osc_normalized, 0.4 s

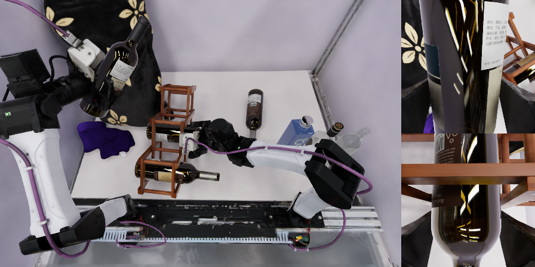R 281 72 148, 42 81 -40, 76 -8 64, 75. L 293 283 426, 80 -48 -36, -58 -77 -27, 75. Camera -112 13 853, 49 3 -87, 1 -100 -3

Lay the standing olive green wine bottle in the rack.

[0.002, 0.013, -0.008, 0.000, 0.000, 0.000, 0.20, 0.000, 0.000, 0.000, 0.000, 0.000, 0.000, 0.19]
